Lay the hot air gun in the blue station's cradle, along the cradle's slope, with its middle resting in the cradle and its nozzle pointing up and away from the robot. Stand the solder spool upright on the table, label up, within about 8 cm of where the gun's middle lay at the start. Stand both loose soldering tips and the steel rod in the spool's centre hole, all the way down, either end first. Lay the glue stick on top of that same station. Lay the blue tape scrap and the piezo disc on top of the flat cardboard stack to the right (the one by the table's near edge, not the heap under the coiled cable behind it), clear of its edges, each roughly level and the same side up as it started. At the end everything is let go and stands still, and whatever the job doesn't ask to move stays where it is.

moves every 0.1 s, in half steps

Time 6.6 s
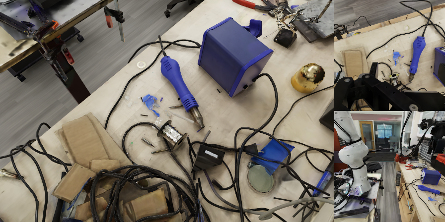C563 R464548345506600505586492551088e395466442

R517516492500502500469
R534534484499502501469
R553552474499504501472
R567566469499504501482
R574572465500506503491
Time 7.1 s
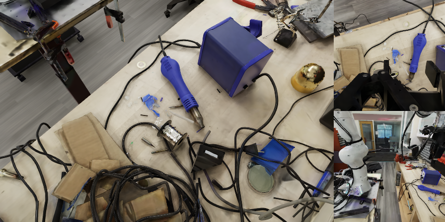C563 R469554343505600504586493551057e398467439

R559550472
R560546467499506501500
R565542463499506501500
R573548461497506500500
R560536467500506500500
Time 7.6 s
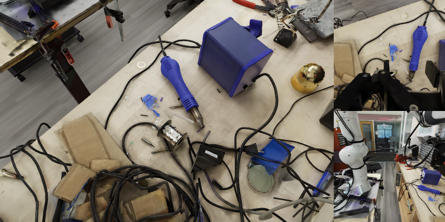C563 R479566339503600503587496549057e407468431

R562542466500506500500
R566546462500506500500
R575552459500508500500
R563540468500506500500
R567546466500506500500
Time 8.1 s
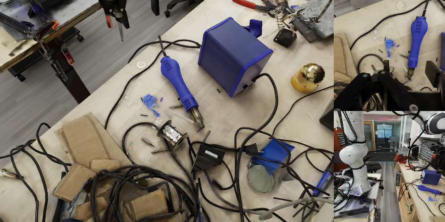C563 R488575334502600502588498548057e416472423

R570548463499506499500
R577554459499508499500
R562540466500506500500
R563546465500506500500
R566550462500506500500
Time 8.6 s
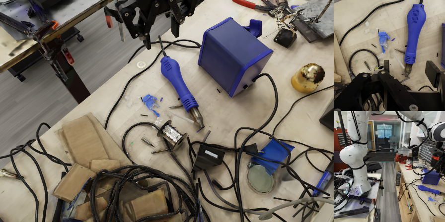C563 R498585330501600501589499546057e424477416

R575558459497508500500
R562544466499506499500
R560552467499506501500
R559558466499506501500
R562566463499508501500
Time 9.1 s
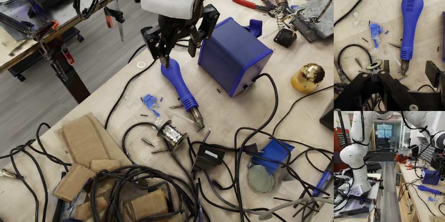C563 R506595326500600501590500544057e432484409

R560580465497506500500
R553584466
R546578470
R535552475
R526540481
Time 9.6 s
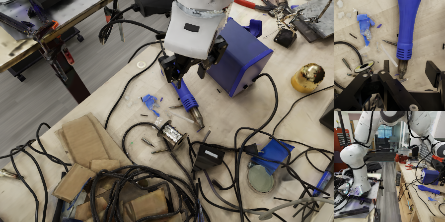C563 R512610323499600500590501543057e439492404

R520530483
R517528486
R517526489
R516524490
R516522490
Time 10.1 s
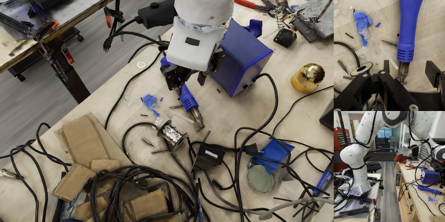C563 R513615323498600500590501543057e441495402

R516520490
R516518490
R516518490
R516512490
R516506490
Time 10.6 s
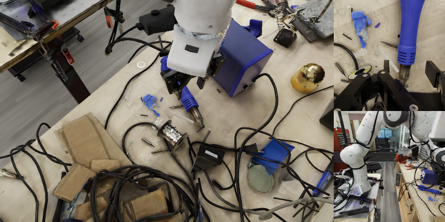C563 R513619323498600500590502543057e442496401

R516502490
R516498490
R513498493
R510500496
R504502499
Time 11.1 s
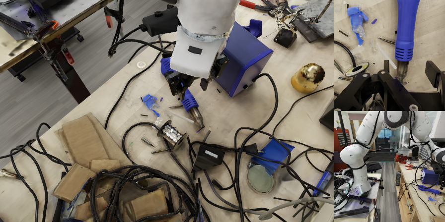C563 R515619321500600499591501542057e443497400

hold
hold
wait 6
R500518500
R501536499501502501500
R503554497
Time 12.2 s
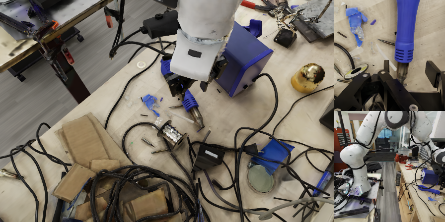C563 R515621322499600500591501541057e444499400

R504560496
R507554493
R507546493
R507536493
R507528493
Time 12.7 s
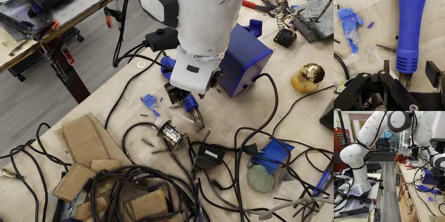C563 R515630322499600501591501541057e446503398

R507524493
R506522494
R504520493
R504520493
R504518493
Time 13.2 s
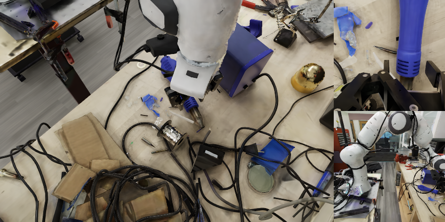C563 R515633322499600501591501541057e447505397

R506514494
R506510494
R504506496
R504504496
R503504497
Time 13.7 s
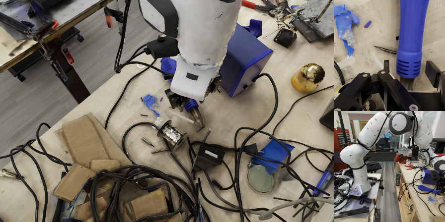C563 R515635321499600500591501541057e447506396

R503502497
hold
hold
hold
R500500500500500500460
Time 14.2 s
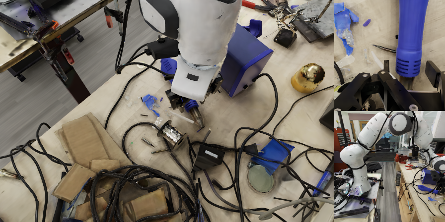C563 R516635321499600500591501541056e447506396

R499500501500500500460
R499500501500500500460
R499500501500500500460
R499500501500500500463
R499500501500500500463
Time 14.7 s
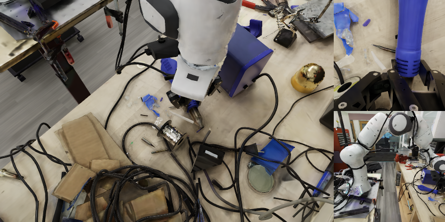C563 R516635321499600500591501541036e447506396

R499500501500500500463
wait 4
R499474501
R499450501
R500404503
R500360506
R504330518500496500490
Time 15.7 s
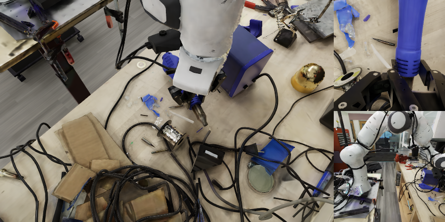C563 R517629320501600499591500541036e446504397

R499360523
R502362534500492503490
R510374557497482503490
R521372574494474503490
R539380593491466503490
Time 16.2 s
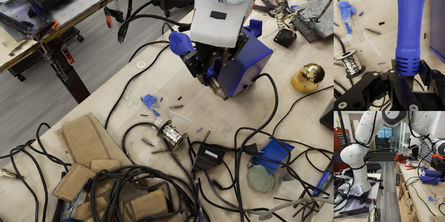C563 R524603325504600497588497547036e441493405

R549386603490464501490
R550414596489472500490
R546438583487482501490
R544456569486490500490
R524472543487494501490
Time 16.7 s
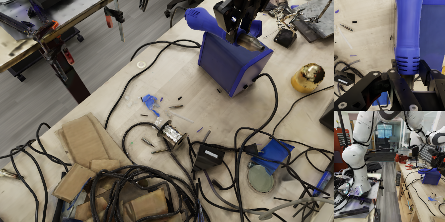C563 R539591342508599493582497558036e441487413

R532478539486498500490
R539478538487498498490
R553476544485500495490
R542478535487500498490
R547480535486500497490
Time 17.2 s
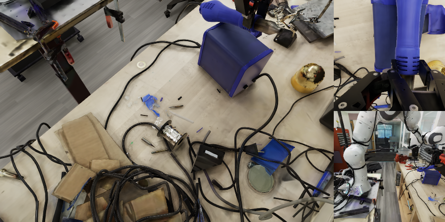C563 R548589349511599488581498558036e443487417

R554480534486500497490
R566480537485500495490
R553484527486500497490
R555500522483500494490
R551512513480500494490
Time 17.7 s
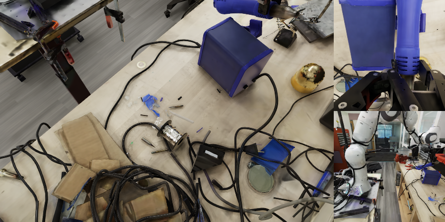C563 R558588358515598484581497558036e445487420

R548520510480500494490
R537518507482500495490
R521520499485500495490
R510516490486500497490
R500516486486498497490
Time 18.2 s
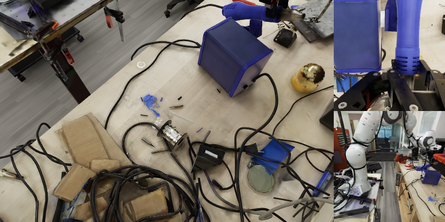C563 R565594361519595477581498558036e450491422

R495512486487498498490
R493512490487498498490
R493510493487500498490
R493508496489500497490
R494510497490498498490
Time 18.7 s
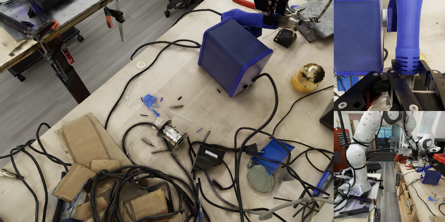C563 R564597360521594473582499558036e450491422

R496506498492498500490
R499500499492498500490
R499496499492498500490
R500492500494498500490
R500492500494498500490
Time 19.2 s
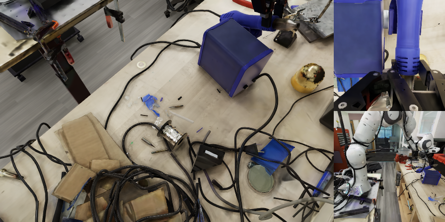C563 R564599360521594472581499558036e451491422

R500492500494498500490
R500492500
R499494499
R499494499
R497494500
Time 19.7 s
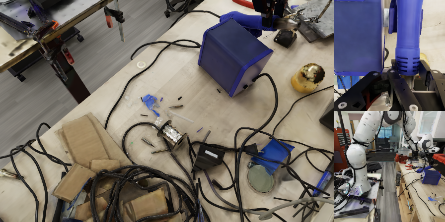C563 R564599360521593470581500559036e451491423

R497494500
R497494500
R497494500
R496496501
R496496501
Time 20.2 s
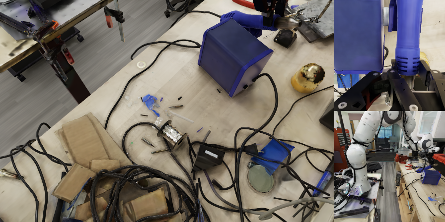C563 R565598360522593470581500559036e451491423

R496500501
R496500501
R496502498
R497502500
hold
R493516498
R490526498
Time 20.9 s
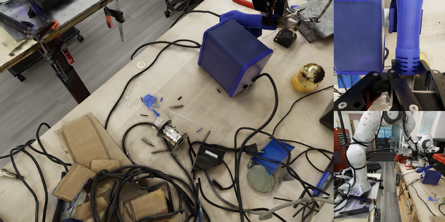C563 R564599360522593470581500559036e450491423

R492530497
R496530496
R502528496
R506528494
R509530495
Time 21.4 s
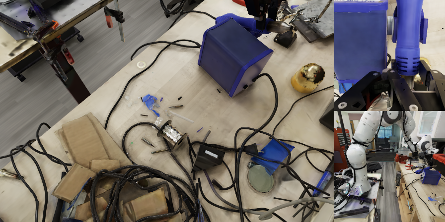C563 R562602360521593470581500559036e450491423

R509530492
R509530492
R509530492
R507526490
R507522490
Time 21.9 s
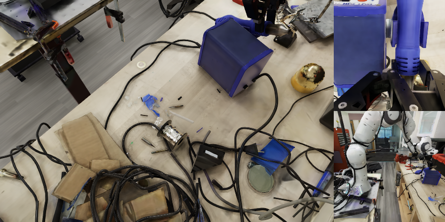C563 R562604361522593471581500559036e451492423

R506518489
R506516489
R506516489
R504512490
R504508490
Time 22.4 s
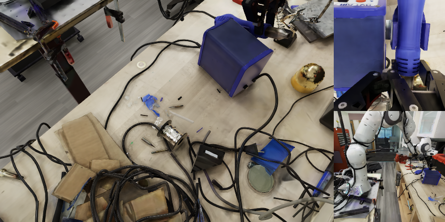C563 R562606361522593470581500559036e452493422

R504504490
R503500492
R504500493
R503500494
R503498494
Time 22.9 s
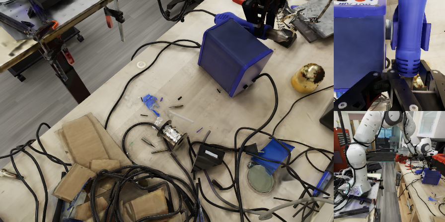C563 R563607360522593470581500559036e453493422

R503498494
R502496496
R502496496
R502496496
R502496496499502501514
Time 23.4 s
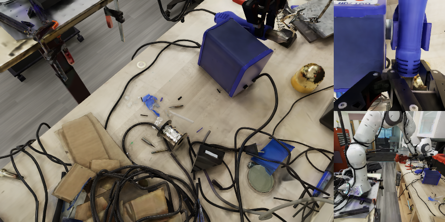C563 R563607360522593470581500559036e453494422

R502496496500502500508
R502496496500500500508
hold
R494502506
R494504511
